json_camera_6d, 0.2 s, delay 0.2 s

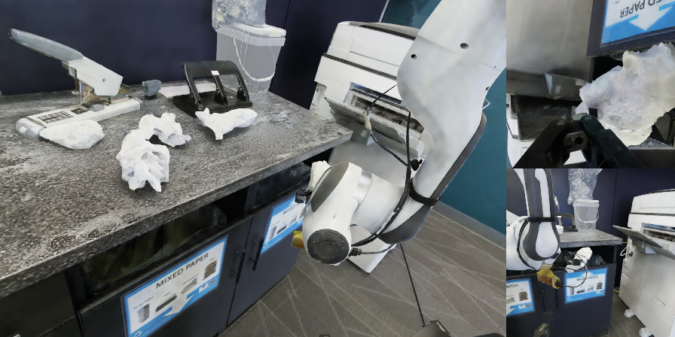R 195 69 797, 22 -18 96, -97 -17 19, 55. Camera 367, 18 -83 -53
{"arm": {"position": [0.195, 0.069, 0.797], "rotation": [-0.131, 0.969, 0.211, -0.968, -0.171, 0.185], "gripper": 0.055}}

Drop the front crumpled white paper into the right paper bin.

{"arm": {"position": [0.163, 0.055, 0.867], "rotation": [-0.064, 0.966, 0.249, -0.989, -0.095, 0.111], "gripper": 0.017}}
